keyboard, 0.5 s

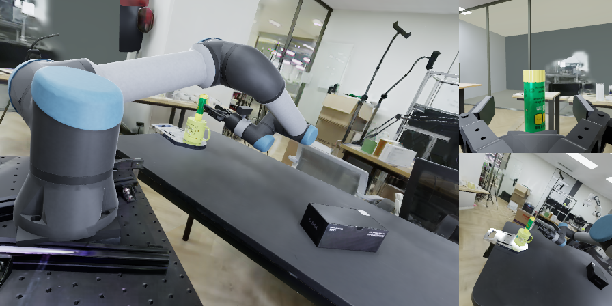R -30 178 1108, -85 -21 48, 49 0 87, 85. Camera 349, 9 30 95, 96 -27 0

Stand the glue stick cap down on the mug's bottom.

> d11 r8 s6
